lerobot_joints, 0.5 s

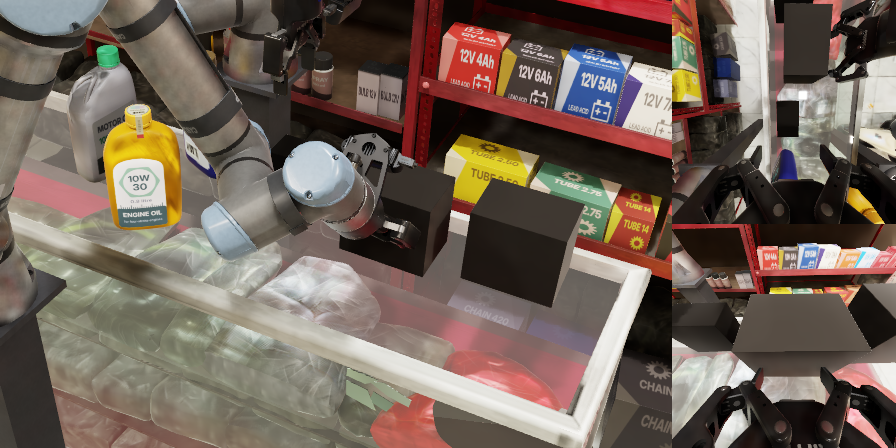R joints -54 -116 -126 0 122 -45, 450 -47 60, 1 67 -75, 100 -1 0, 88. L joints -125 -81 -116 -73 90 -35, 259 48 213, -1 0 -100, 0 -100 0, 88. Camera 838 -1043 894, -33 72 -61, 90 44 3
{"right_j1.pos": -53.6, "right_j2.pos": -115.6, "right_j3.pos": -126.2, "right_j4.pos": 0.0, "right_j5.pos": 122.0, "right_j6.pos": -44.9, "right_grip.pos": 100, "left_j1.pos": -124.6, "left_j2.pos": -80.8, "left_j3.pos": -116.1, "left_j4.pos": -73.4, "left_j5.pos": 89.9, "left_j6.pos": -35.1, "left_grip.pos": 100}

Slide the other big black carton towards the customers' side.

{"right_j1.pos": -52.5, "right_j2.pos": -116.2, "right_j3.pos": -125.0, "right_j4.pos": -0.3, "right_j5.pos": 121.8, "right_j6.pos": -44.5, "right_grip.pos": 100, "left_j1.pos": -124.6, "left_j2.pos": -80.8, "left_j3.pos": -116.1, "left_j4.pos": -73.4, "left_j5.pos": 89.9, "left_j6.pos": -35.1, "left_grip.pos": 100}
